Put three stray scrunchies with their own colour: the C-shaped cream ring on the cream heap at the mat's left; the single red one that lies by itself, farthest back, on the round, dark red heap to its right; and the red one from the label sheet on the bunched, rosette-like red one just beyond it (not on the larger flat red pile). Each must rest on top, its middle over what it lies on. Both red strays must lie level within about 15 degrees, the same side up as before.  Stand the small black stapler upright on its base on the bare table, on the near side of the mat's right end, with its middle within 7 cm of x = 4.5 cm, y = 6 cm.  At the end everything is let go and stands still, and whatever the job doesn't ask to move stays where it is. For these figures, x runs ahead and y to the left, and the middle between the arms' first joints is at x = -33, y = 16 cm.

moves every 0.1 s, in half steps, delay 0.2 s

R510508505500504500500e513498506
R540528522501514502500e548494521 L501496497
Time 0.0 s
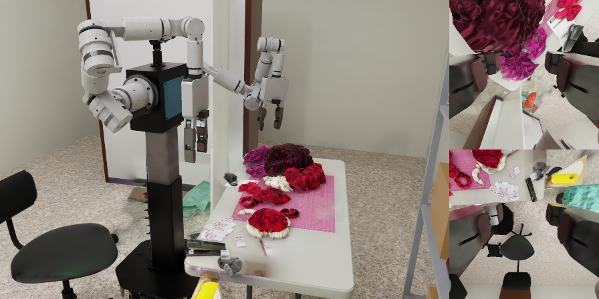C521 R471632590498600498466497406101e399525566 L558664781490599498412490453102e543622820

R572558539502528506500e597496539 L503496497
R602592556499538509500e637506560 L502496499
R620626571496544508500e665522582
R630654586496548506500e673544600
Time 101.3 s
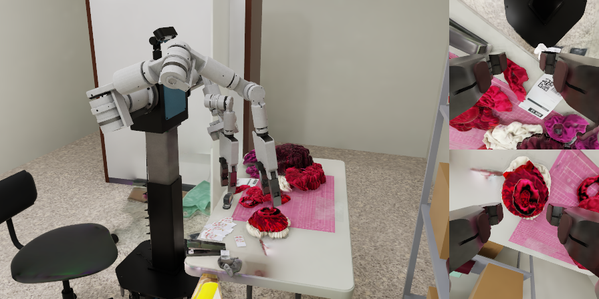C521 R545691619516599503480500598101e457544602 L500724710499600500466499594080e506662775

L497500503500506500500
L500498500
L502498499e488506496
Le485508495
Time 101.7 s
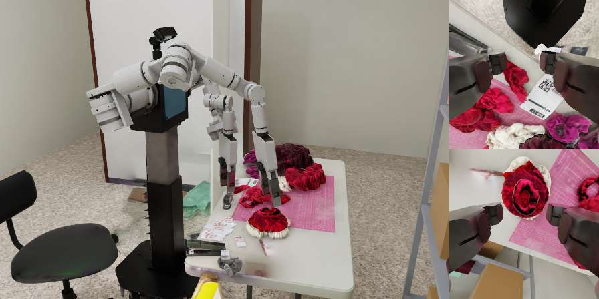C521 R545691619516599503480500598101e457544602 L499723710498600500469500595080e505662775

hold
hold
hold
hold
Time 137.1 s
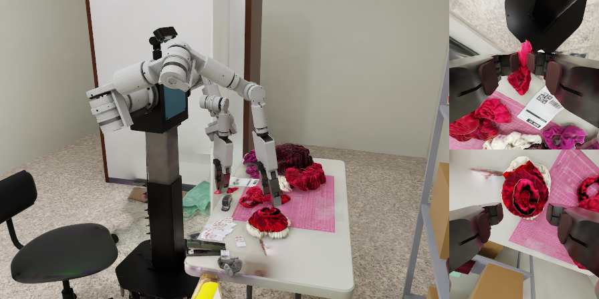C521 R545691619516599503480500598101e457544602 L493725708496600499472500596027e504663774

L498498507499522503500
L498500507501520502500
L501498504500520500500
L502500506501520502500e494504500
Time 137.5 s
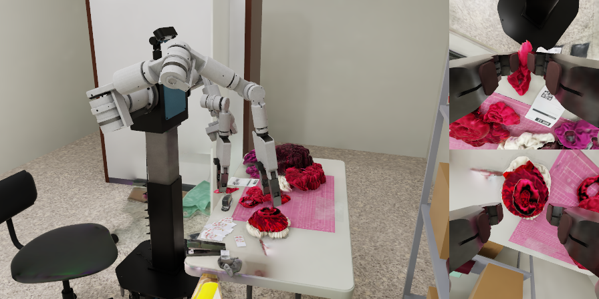C521 R545691619516599503480500598101e457544602 L492725709495600499485500599027e504663775

L502500506501516502500e489508500
L497500503499514503500
L500500504498516501500
L502498506500516500500
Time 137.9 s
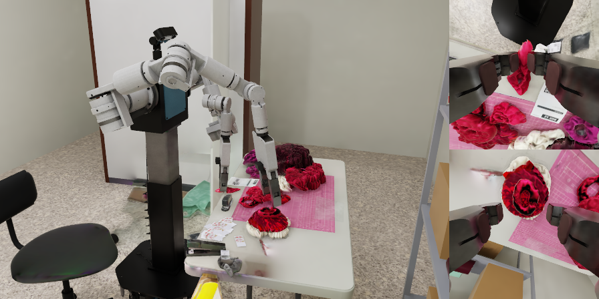C521 R545691619516599503480500598101e457544602 L493725711494600500500500600027e505663775

L502500506501516502500e494502496
L501500504501516502500e490506497
L499500503500508500500
L501500502500510500500
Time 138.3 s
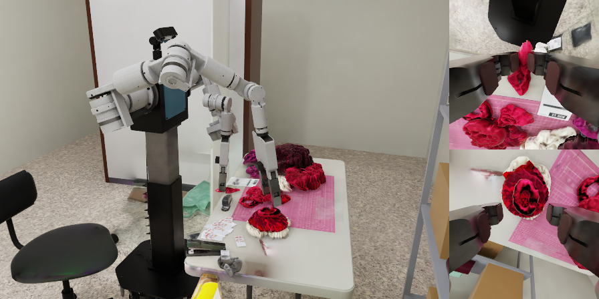C521 R545691619516599503480500598101e457544602 L494725712494600501511500599027e505662776

L500500504501516502500
L502498506500516500500
L504500505500516500500e493504498
L501500504500510500500e488508496
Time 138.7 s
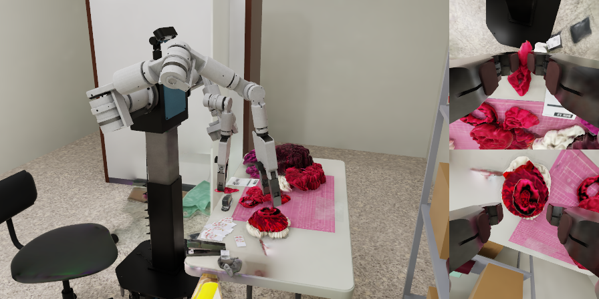C521 R545691619516599503480500598101e457544602 L493725712493600501521500598027e505663776

hold
hold
hold
hold
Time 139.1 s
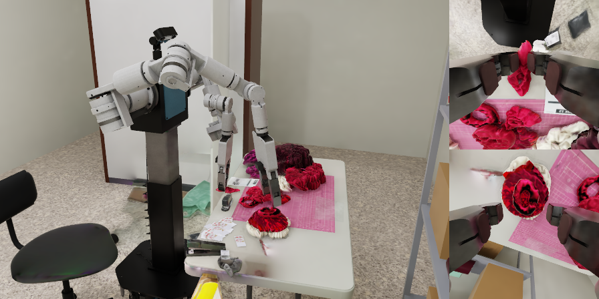C521 R545691619516599503480500598101e457544602 L494725713493600502525500597027e505663776

L500498500500500500510
L498494501500500500510
L492494503500500500512
L489496506500500500511
L493496505
L493500505e482510496
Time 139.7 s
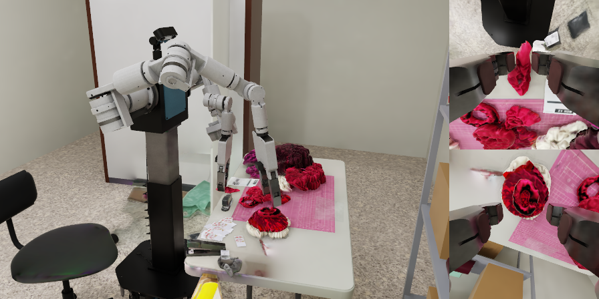C521 R545691619516599503480500598101e457544602 L493724714493600502525500597048e504663775

L491504503e480514497
L491506503
L497506503
L499508503
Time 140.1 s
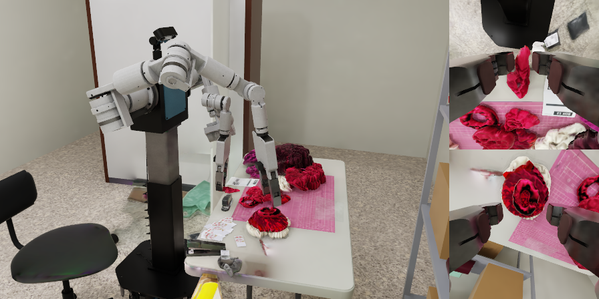C521 R545691619516599503480500598101e457544602 L491724715493600502525500597047e502665775

L500508500
L500508500
L501506502e485508499
L501504502e484510497
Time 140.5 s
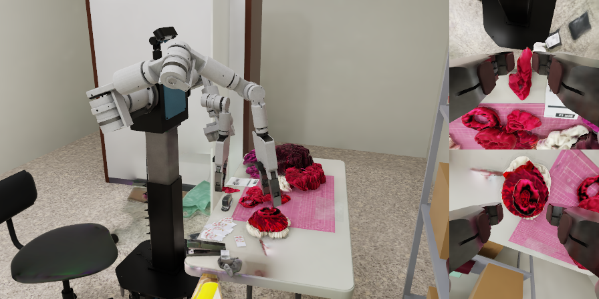C521 R545691619516599503480500598101e457544602 L491726714493600501525500597047e501666776

L497504499
L500504500
L500504500
L500506500
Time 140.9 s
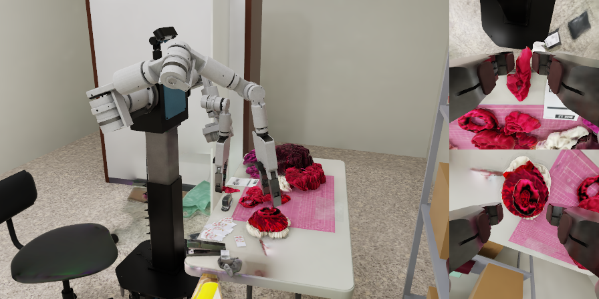C521 R545691619516599503480500598101e457544602 L491727715493600502525500597047e499667776

L498506501
L501504502e487508499
L501504502e484508497
L496504501
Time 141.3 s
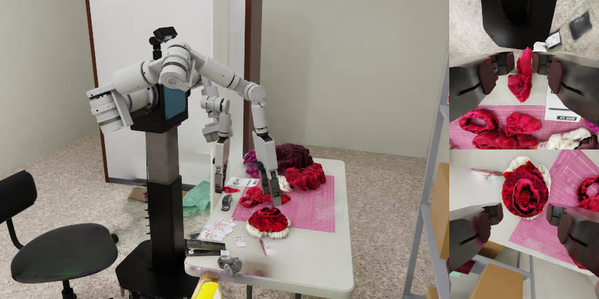C521 R545691619516599503480500598101e457544602 L491728715494600502525500597047e499668776

L498502501
L500504500
L500504500
L500504500
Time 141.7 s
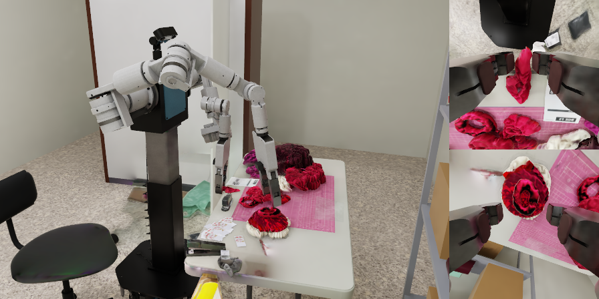C521 R545691619516599503480500598101e457544602 L491728715493600502525500597047e497668777

hold
Le488504496
Le488504496
hold
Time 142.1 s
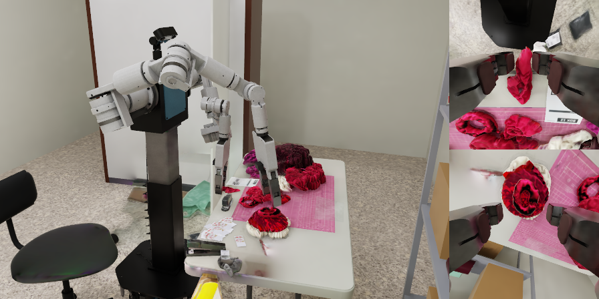C521 R545691619516599503480500598101e457544602 L491729715494600502525500597047e497669777

hold
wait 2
L500498500500500500493
L500494500500500500493
L500496500500500500496
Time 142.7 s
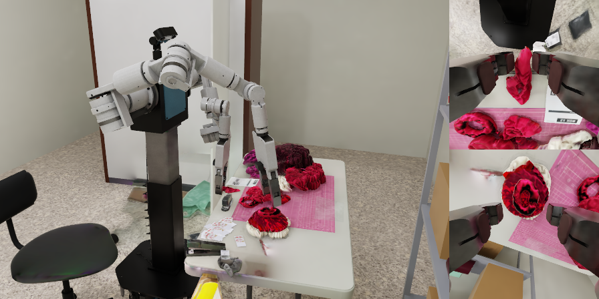C521 R545691619516599503480500598101e457544602 L491729715493600502525500597039e496669776

hold
hold
hold
hold
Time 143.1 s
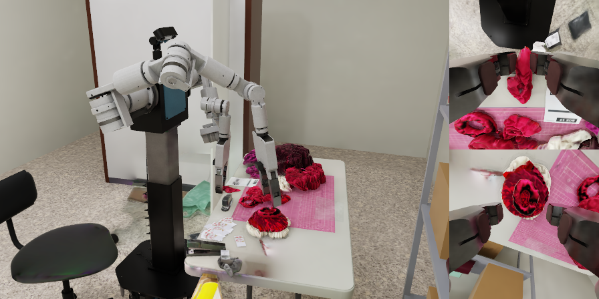C521 R545691619516599503480500598101e457544602 L491729715493600502525500597035e496669776

hold
hold
L500498500500500500494
L500498500500500500494
L500500500500500500506
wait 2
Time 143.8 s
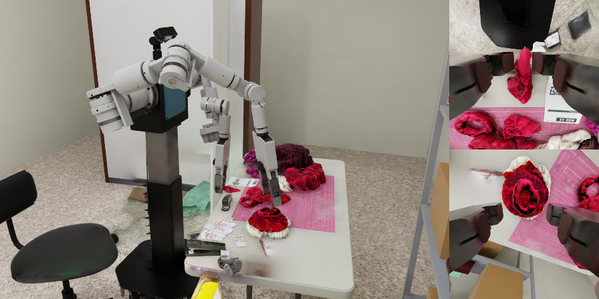C521 R545691619516599503480500598101e457544602 L491729715493600502525500597029e496669776

hold
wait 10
L500496500
L500492500
L500488500
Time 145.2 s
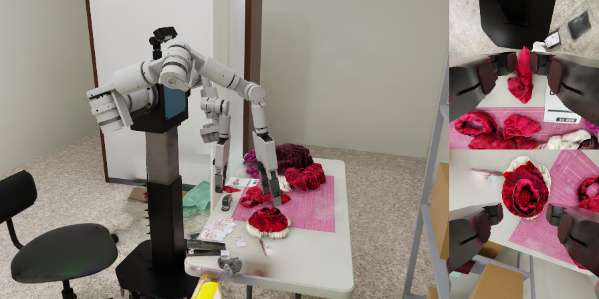C521 R545691619516599503480500598101e457544602 L491729715493600502525500597028e496669776

L500486500
L502484499
L502480499
L505476496
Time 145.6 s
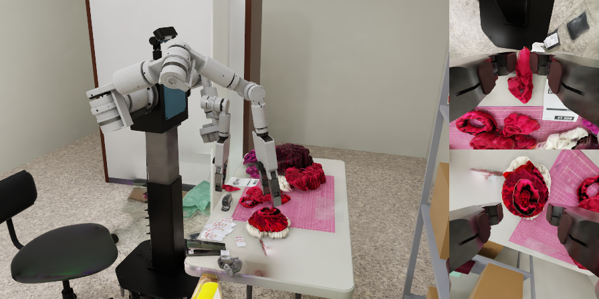C521 R545691619516599503480500598101e457544602 L491726716493600503525499597028e496668774

L507474495
L508480497
L507486495
L507488495
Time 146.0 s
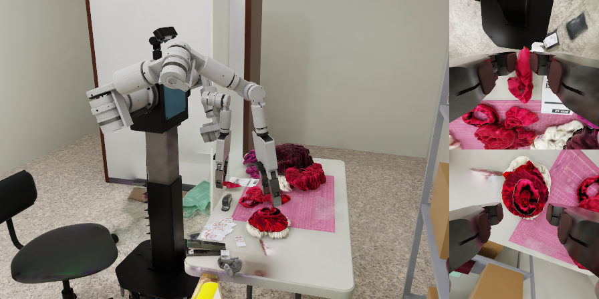C521 R545691619516599503480500598101e457544602 L492721715493600502525499597028e497666771

L508488497e523486500
L504492499e522488502
L504496499
hold
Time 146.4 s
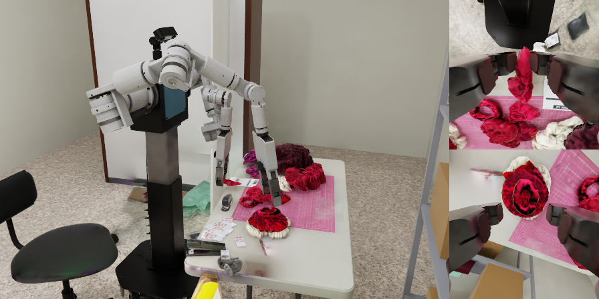C521 R545691619516599503480500598101e457544602 L493718713493600501526501597028e498664770

hold
L509494497501492502500
L518488491501486502500
L520488486501484502500
L522490485501484502500e525480499
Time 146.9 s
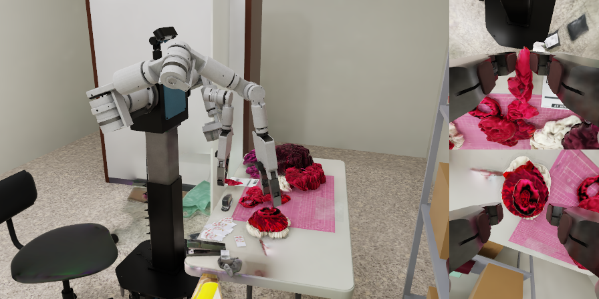C521 R545691619516599503480500598101e457544602 L495717713492600502519500598028e501662770

L522492485499482503500e532480505
L524492485499482503500
L527496486501480502500
L524498485501480502500
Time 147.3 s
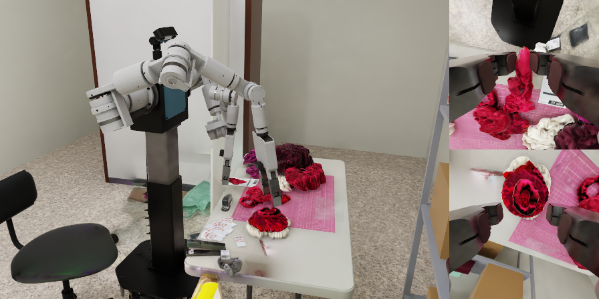C521 R545691619516599503480500598101e457544602 L499715710490599500507501600028e504659769

L522500485499480503500e529482510
L522500485499480503500e535480515
L529498487500482500500
L527500486501482502500
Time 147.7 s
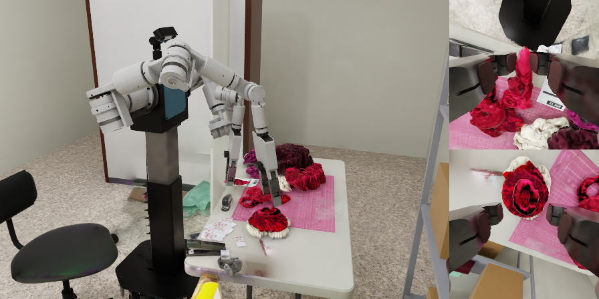C521 R545691619516599503480500598101e457544602 L504715706488599498490501599028e508656770

L522500485501480502500
L522498485499480503500e530480512
L512500491499490503500e535480519
L518500496500490500500
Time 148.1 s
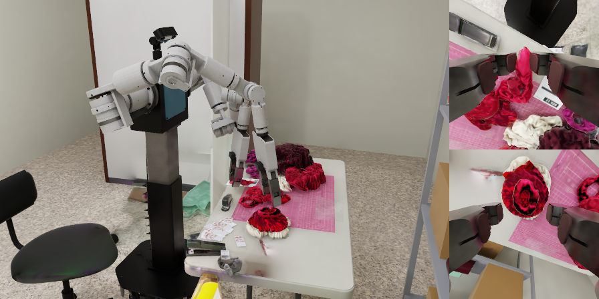C521 R545691619516599503480500598101e457544602 L509715702486599496476501597028e511654771

L522500490500484500500
L514500491501488502500
L512498491501490502500e523482511
L515498490500486500500e529480515
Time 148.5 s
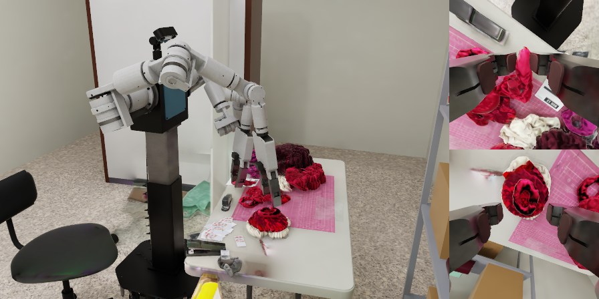C521 R545691619516599503480500598101e457544602 L512715701486599495467500595028e515651772

L517500494500488500500
L516500492499490503500
L514502491499490503500
L512502493500490500500
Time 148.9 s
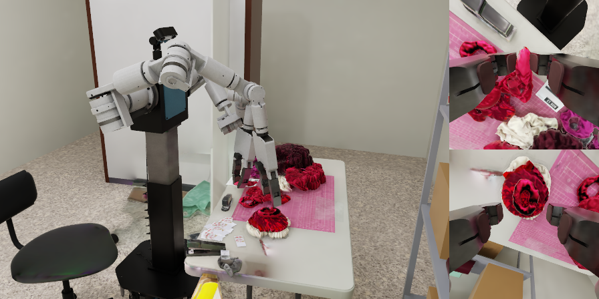C521 R545691619516599503480500598101e457544602 L515715699486599493460500592028e518649773

L509500495500492500500e519484510
L509500495500492500500e522482513
L514500497500494500500
L509500495500494500500
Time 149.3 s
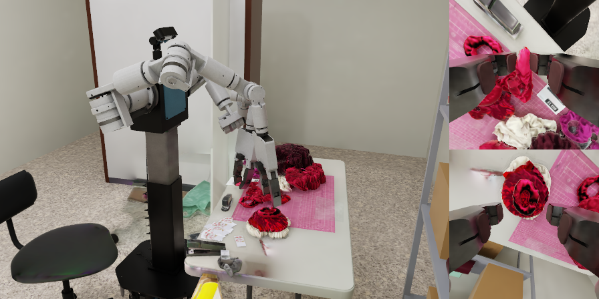C521 R545691619516599503480500598101e457544602 L517715697486599492453500588028e520647774

L508502497500494500500
L508502497
L507502495501496502500e513488506
L505500496e514488508
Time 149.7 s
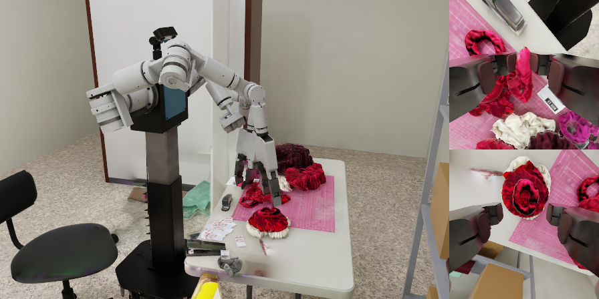C521 R545691619516599503480500598101e457544602 L519715696485599491450500587028e521646775

L506500500500496500500
L506500498
L506500498
L504500499500498500500
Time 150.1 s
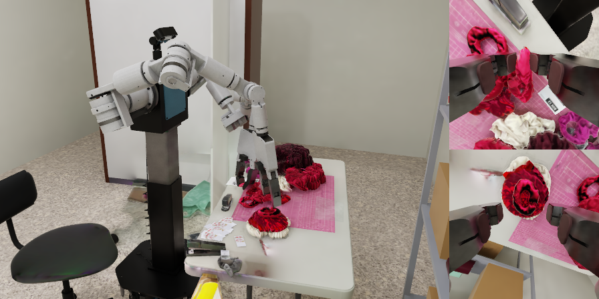C521 R545691619516599503480500598101e457544602 L520715696485598491448500585028e522645776

L504502499500496500500
L504502499
L503500497500496500500e509494507
L505500496e509492507
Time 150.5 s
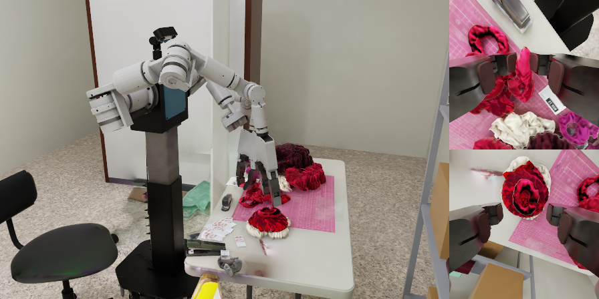C521 R545691619516599503480500598101e457544602 L521716696485598491447500585028e523644776

L506500500
L504500499500498500500
L504502499498496501500
L503502497
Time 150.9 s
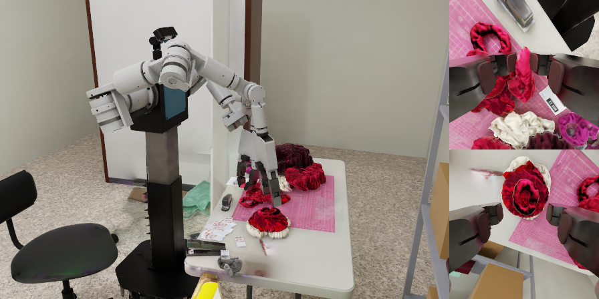C521 R545691619516599503480500598101e457544602 L522716695485598490445500583028e523644776

hold
hold
hold
hold
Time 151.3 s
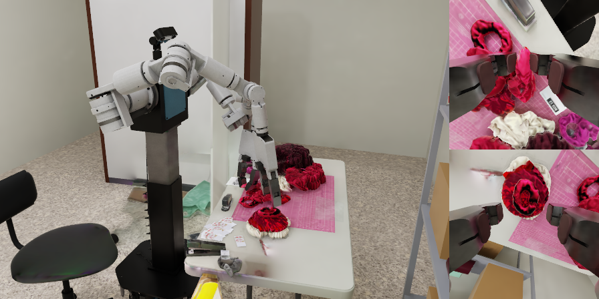C521 R545691619516599503480500598101e457544602 L523716695485598490444500583028e524644777

L501506502
L501512504
L501514504
L501514504
L501514502
L500512500
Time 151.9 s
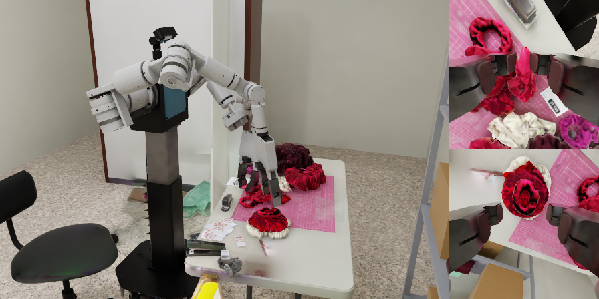C521 R545691619516599503480500598101e457544602 L523718695485598489443500582028e523645778

L498510501
L498510501
L500506500500500500508
L500502500500500500508
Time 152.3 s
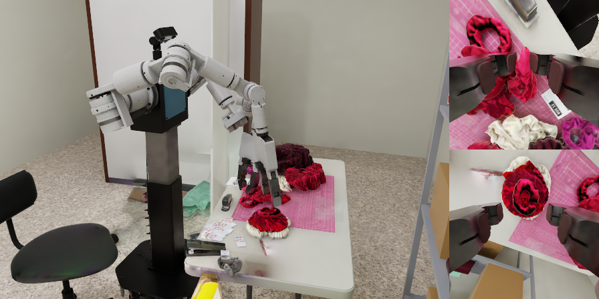C521 R545691619516599503480500598101e457544602 L523720695485598489443501582028e523646778

L500500500500500500513
L500498500500500500514
L500492500500500500507
L500484500
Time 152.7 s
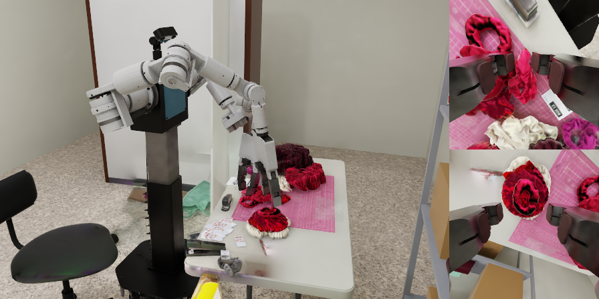C521 R545691619516599503480500598101e457544602 L523721695485598489443501582049e523646779

L500478500
L500474500
L502472499500500500505
L502472499500500500506
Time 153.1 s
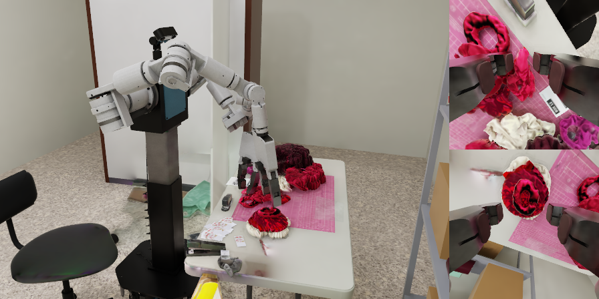C521 R545691619516599503480500598101e457544602 L523717697485598491443499582053e524644778

L504472500500500500512
L505472502500500500513
L508474504500498500515
L508474505500498500511e517478505
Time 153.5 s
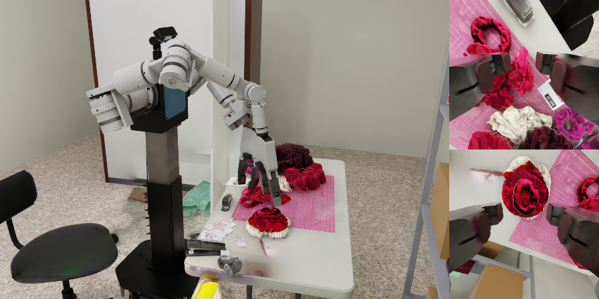C521 R545691619516599503480500598101e457544602 L524712698485598491443499582071e526641777

L507474506500500500514e517476506
L508472504499502498511
L508474505500500500515
L508474505500498500511
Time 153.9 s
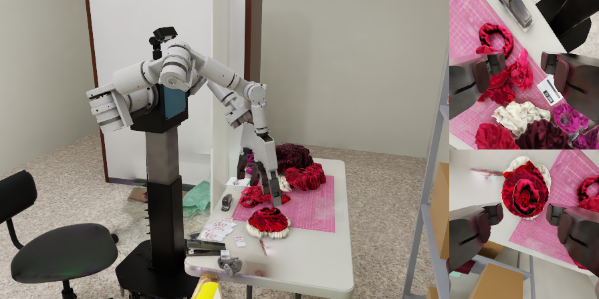C521 R545691619516599503480500598101e457544602 L525706698485598490444500583094e527638777

L505484502
Le508490504
Le506492504
hold
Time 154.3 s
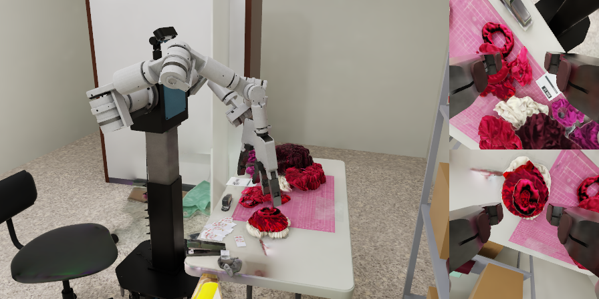C521 R545691619516599503480500598101e457544602 L526703698485598490443500582101e529636777

hold
hold
hold
hold
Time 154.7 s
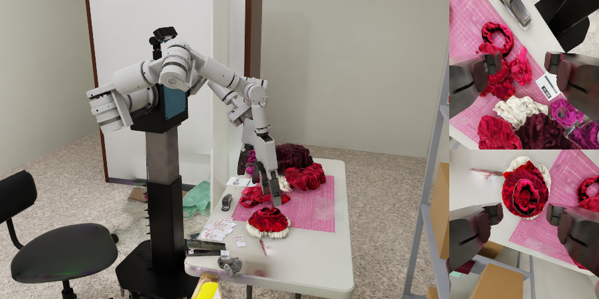C521 R545691619516599503480500598101e457544602 L526703698485598490443500582101e529635778

hold
hold
hold
hold
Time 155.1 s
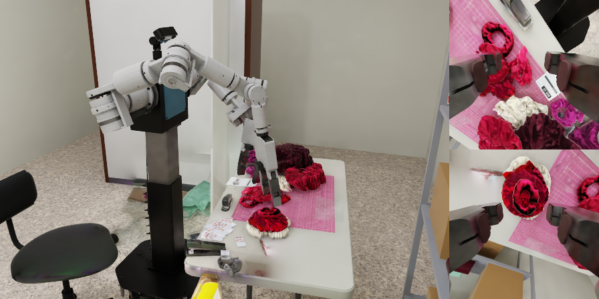C521 R545691619516599503480500598101e457544602 L526703698485598490443500582101e529635778

hold
hold
hold
hold
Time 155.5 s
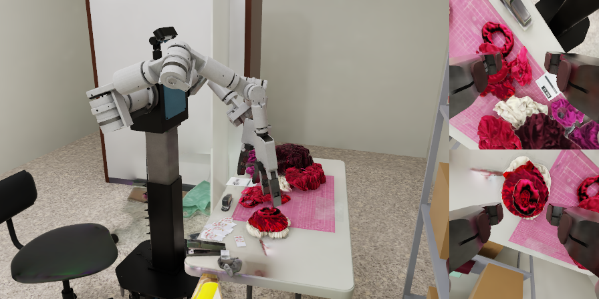C521 R545691619516599503480500598101e457544602 L526703698485598490443500582101e529635778

done
